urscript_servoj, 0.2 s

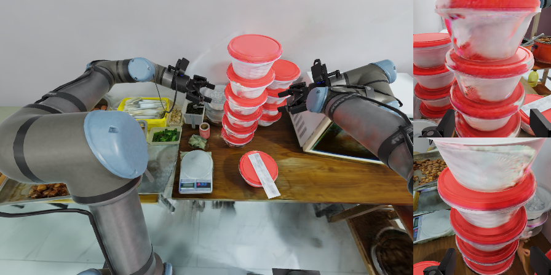R joints -94 -106 -96 -56 145 -74, 616 -262 305, 20 82 -54, 97 -24 -1, 88. L joints -83 -121 -72 -111 23 126, 665 0 305, -13 -95 -30, -99 13 1, 88. Camera 80 -4 767, 60 4 -80, 4 -100 -2
servoj([-1.6400, -1.8471, -1.6750, -0.9782, 2.5293, -1.2932]) # right
rq_move(0) # right
servoj([-1.4522, -2.1181, -1.2501, -1.9431, 0.4008, 2.2028]) # left
rq_move(0) # left

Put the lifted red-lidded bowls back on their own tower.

servoj([-1.6452, -1.8459, -1.6702, -0.9889, 2.5303, -1.3019]) # right
servoj([-1.4480, -2.1172, -1.2429, -1.9586, 0.4045, 2.2115]) # left
